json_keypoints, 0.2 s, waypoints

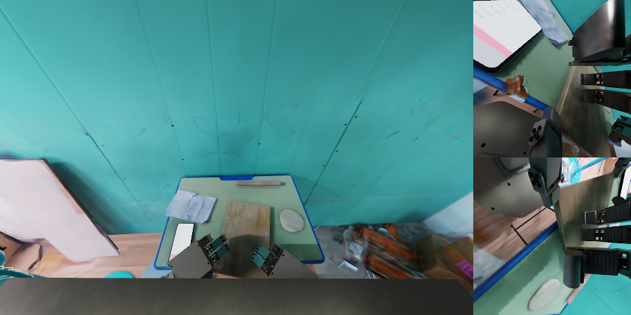R 225 -115 34, 28 20 -94, -87 -35 -34, 51, tips -58 -61 140, -73 -122 139, -48 -138 137, -5 -90 64. L 262 76 31, 27 -24 -93, 81 -47 35, 52, tips -57 80 130, -65 138 125, -44 166 129, -11 105 33. Base. Camera 55 -2 704, 75 0 -66, 0 -100 0
{"right": {"points": [190.4, -138.0, 147.0, 255.7, -102.0, 46.5, 193.3, -127.1, 22.3], "thumb": [-58.2, -61.5, 139.5], "index": [-72.6, -121.8, 139.3], "middle": [-47.7, -138.2, 137.0], "ring": [-5.4, -89.8, 64.0]}, "left": {"points": [229.3, 104.3, 143.0, 290.8, 59.0, 43.7, 232.4, 92.4, 18.3], "thumb": [-56.7, 80.3, 130.1], "index": [-65.4, 137.5, 125.3], "middle": [-44.3, 165.8, 129.3], "ring": [-10.9, 104.6, 32.6]}, "base": [0.0, 0.0, 0.000]}

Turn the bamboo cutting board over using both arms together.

{"right": {"points": [180.8, -140.1, 147.4, 251.2, -99.9, 49.5, 177.8, -128.9, 20.8], "thumb": [-58.7, -58.6, 141.4], "index": [-73.8, -124.0, 140.4], "middle": [-49.2, -141.3, 138.3], "ring": [-5.4, -89.7, 63.8]}, "left": {"points": [222.2, 109.8, 143.0, 284.0, 57.9, 44.7, 216.8, 99.8, 16.3], "thumb": [-57.5, 77.2, 132.7], "index": [-66.7, 140.3, 126.3], "middle": [-45.7, 168.8, 129.6], "ring": [-11.0, 104.6, 32.2]}, "base": [0.0, 0.0, 0.001]}
